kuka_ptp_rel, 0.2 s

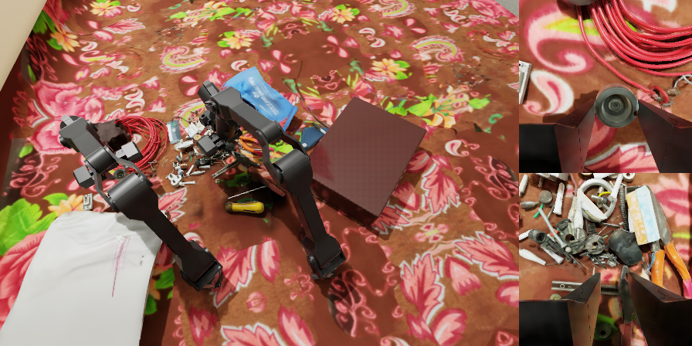R joints 32 126 109 -60 -1 -5, 404 97 82, 17 13 -98, 61 -79 0, 26. L joints 41 119 97 -60 1 10, 324 438 74, 11 7 -99, 51 -86 0, 37. Camera -145 14 844, 49 -2 -87, -8 -100 -2

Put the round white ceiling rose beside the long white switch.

R: PTP_REL {A1 5.94, A2 2.09, A3 2.13, A4 5.24, A5 1.61, A6 5.73}
R: GRIP(25.3)
L: PTP_REL {A1 6.15, A2 7.71, A3 9.50, A4 -1.97, A5 2.26, A6 14.96}
L: GRIP(30.6)
